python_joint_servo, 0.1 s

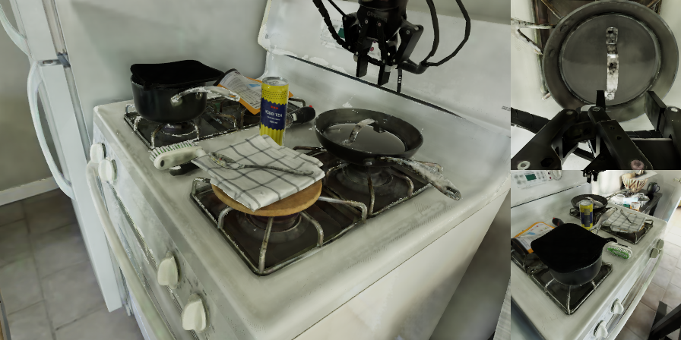R joints 6 31 -14 -70 8 110 -5, 754 -48 189, 16 1 -99, 6 100 2, 44. Camera 228 -377 351, 54 65 -53, 79 -62 4
arm.servo_j([0.110, 0.537, -0.251, -1.226, 0.147, 1.925, -0.090])
arm.gripper.move(0.044)

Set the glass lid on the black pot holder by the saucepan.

arm.servo_j([0.119, 0.572, -0.262, -1.183, 0.142, 1.891, -0.090])
arm.gripper.move(0.045)
